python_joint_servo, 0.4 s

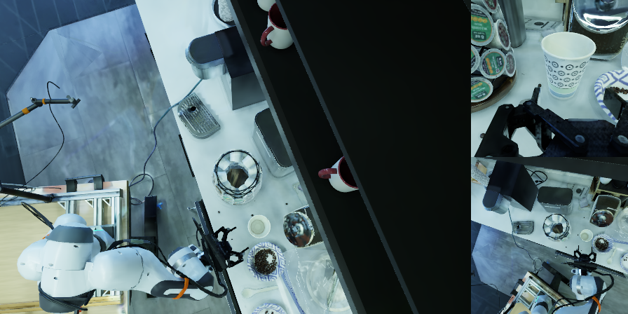R joints -16 13 6 -139 130 135 21, 605 -6 84, 81 42 -41, 46 -89 0, 88. Camera 582 3 1479, 2 22 -97, 100 -9 0
arm.servo_j([-0.282, 0.226, 0.103, -2.420, 2.261, 2.363, 0.369])
arm.gripper.move(0.088)

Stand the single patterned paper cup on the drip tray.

arm.servo_j([-0.226, 0.375, 0.133, -2.225, 2.312, 2.445, 0.367])
